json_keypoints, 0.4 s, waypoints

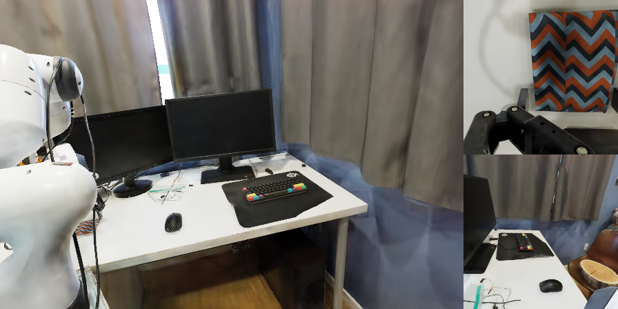R 148 584 12, 5 -3 -100, -87 49 -6, 88. Camera 61 -472 533, 63 71 -32, 72 -68 -9
{"arm": {"points": [141.9, 587.6, 131.9, 195.3, 557.5, 15.4, 101.3, 610.8, 8.9]}}

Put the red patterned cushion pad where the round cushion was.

{"arm": {"points": [142.7, 569.1, 188.4, 195.9, 539.4, 71.8, 101.9, 592.7, 65.5]}}
